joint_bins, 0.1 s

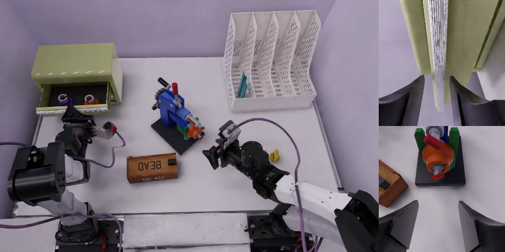R joints 40 58 14 28 -2 0, 245 -93 116, 72 64 -28, 66 -75 -1, 60. L joints 9 93 14 75 8 90, 382 379 139, 100 2 -7, -7 -1 -100, 36. Camera -165 16 952, 51 -4 -86, -4 -100 2

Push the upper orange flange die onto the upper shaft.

128 128 128 128 128 128 180 128 128 128 127 128 128 107
